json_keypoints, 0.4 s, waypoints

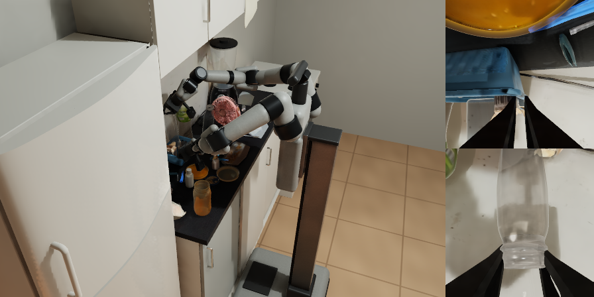R 599 6 295, 68 -9 -73, -8 98 -19, 37. L 523 49 78, 72 -16 -67, 21 98 -1, 9. Camera -282 1478 1236, 31 -77 -56, -93 -37 0
{"right": {"points": [517.7, 16.5, 382.2, 601.2, -22.4, 300.1, 596.7, 33.6, 289.0]}, "left": {"points": [435.9, 68.7, 158.6, 525.7, 63.8, 77.8, 519.5, 35.0, 78.0]}}

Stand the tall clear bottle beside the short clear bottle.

{"right": {"points": [422.9, -84.3, 445.8, 506.6, -121.8, 364.1, 503.1, -70.2, 353.8]}, "left": {"points": [435.6, 68.7, 158.7, 525.4, 63.7, 77.8, 519.2, 35.1, 78.0]}}
